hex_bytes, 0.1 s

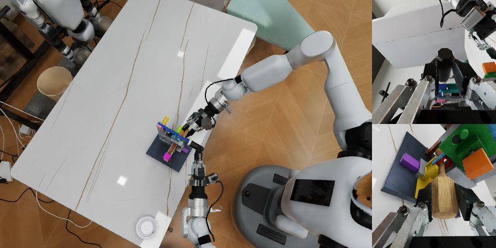R -11 1039 290, -73 35 -59, -62 -71 35, 34. L 48 897 197, 2 -11 99, -22 97 11, 23. Camera 1100, 0 95 31, 100 0 0

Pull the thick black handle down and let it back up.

800800800800800800FFF8028247FD811802833FFF
